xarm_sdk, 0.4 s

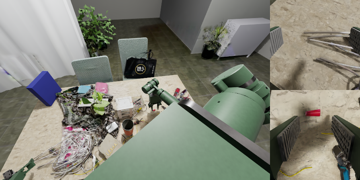R 396 -527 48, -9 -9 -99, -49 -86 12, 45. L 608 417 126, 73 0 -69, 0 -100 0, 85. Base. Head -40 49. Camera 102 -41 920, 51 -43 -75, -64 -76 0
right.set_servo_cartesian([396.1, -526.7, 48.0, 173.1, 2.0, -29.7])
right.set_gripper_position(453)
left.set_servo_cartesian([608.2, 417.0, 125.8, -179.8, -46.6, -0.1])
left.set_gripper_position(850)
base.move(0.0, 0.0, 0.0)
head.move(-39.9, 48.7)

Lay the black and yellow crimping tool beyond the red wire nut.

right.set_servo_cartesian([396.1, -527.1, 54.6, 173.1, 2.0, -29.7])
right.set_gripper_position(467)
